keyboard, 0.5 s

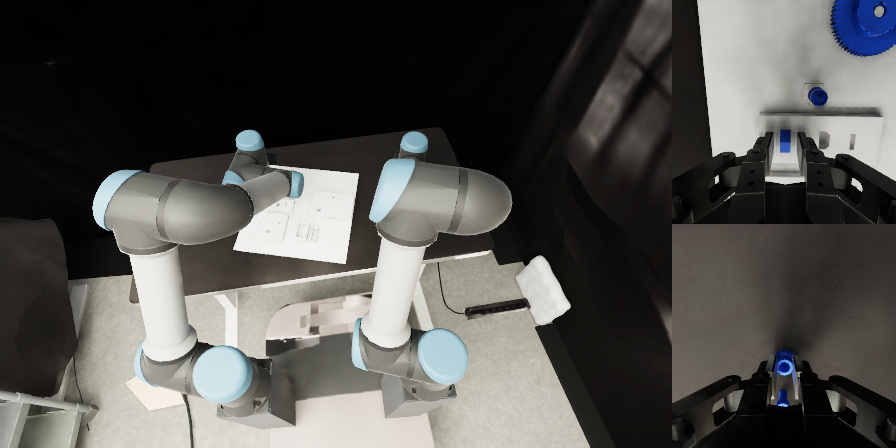R 207 1042 750, 0 100 0, 99 0 -14, 14. L -271 1039 765, 0 100 0, 99 0 -14, 22. Camera 1076, -2 85 53, 100 2 0

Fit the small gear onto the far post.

R> a50 r46 w18 i1 e1 x14 L> a27 r48 q13 x1
